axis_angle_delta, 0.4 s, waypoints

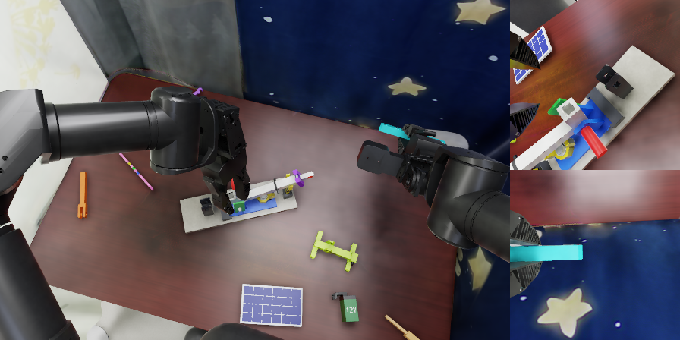R 598 -209 186, 73 6 -68, 69 -3 73, 17. L 371 118 140, -37 -25 -89, 89 -38 -26, 38. Camera 148 14 969, 35 9 -93, 26 -97 0

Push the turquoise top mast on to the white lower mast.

right position: -4.3 7.9 7.3; rotation: -0.23 -0.45 0.86 32.5; gripper: 0.0
left position: 1.1 1.6 4.3; rotation: -0.24 0.59 0.77 33.9; gripper: 3.8
